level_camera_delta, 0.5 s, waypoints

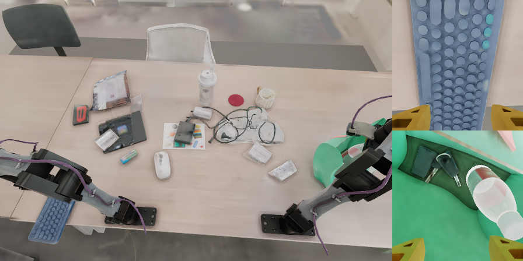R 616 686 348, 7 100 5, 54 -8 84, 44. L -569 781 241, 5 100 3, 100 -5 -7, 42. Camera 912, 0 85 53, 100 0 0

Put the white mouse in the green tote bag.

R506437516520499477500 L499500500500500500501
